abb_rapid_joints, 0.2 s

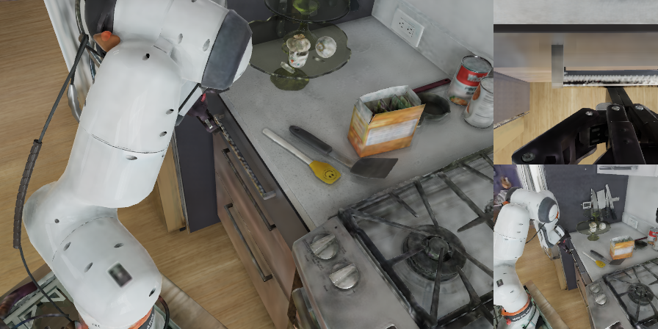R joints -5 31 36 -123 -74 141 -67, 524 262 -84, 37 -21 -90, -42 -91 3, 0. Camera -99 -367 762, 51 42 -75, 65 -76 1
MoveAbsJ [-4.6,30.6,36.0,-123.4,-74.1,141.0,-67.4], vmax, fine, tool0;
g_MoveTo 0.1;

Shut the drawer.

MoveAbsJ [-4.7,33.7,34.8,-119.8,-75.6,142.6,-68.4], vmax, fine, tool0;
g_MoveTo 0.0;
